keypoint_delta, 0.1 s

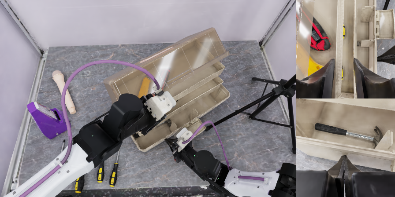R 61 766 210, -66 24 71, 73 0 68, 0. L 15 606 256, 65 51 57, 56 18 -81, 28. Camera 842, -1 89 45, 100 1 0

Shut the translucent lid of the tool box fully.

R503503498499507496498507496 L500499501498498507502499499
